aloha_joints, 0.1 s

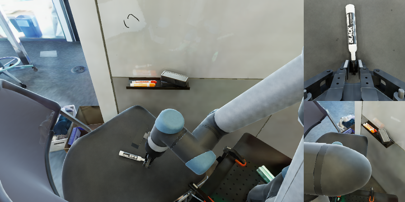R joints -174 -77 141 -169 -85 -23, 405 196 -6, 24 11 -97, 48 -88 2, 17. Camera 129 414 648, 55 -48 -68, -65 -76 0
[-3.043, -1.336, 2.468, -2.951, -1.482, -0.394, 0.20]

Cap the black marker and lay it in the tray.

[-3.039, -1.323, 2.460, -2.952, -1.484, -0.389, 0.01]
